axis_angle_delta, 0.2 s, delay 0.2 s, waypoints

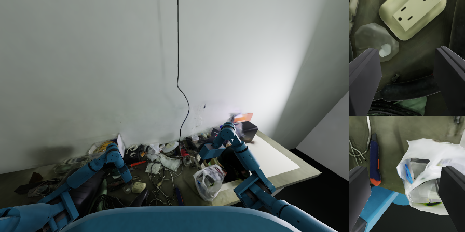R 444 -182 258, -4 32 -95, 35 -88 -31, 53. L 396 341 126, -14 -11 -98, -68 -72 17, 40. Base. Camera 54 -2 866, 85 1 -53, 0 -100 -3

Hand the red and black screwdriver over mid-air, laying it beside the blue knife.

right position: 0.0 0.0 0.0; rotation: 0.37 -0.46 0.81 0.2; gripper: 5.2
left position: 2.1 10.1 -2.4; rotation: -0.10 0.00 -0.99 15.4; gripper: 4.4
base: 0.0 0.0 0.0
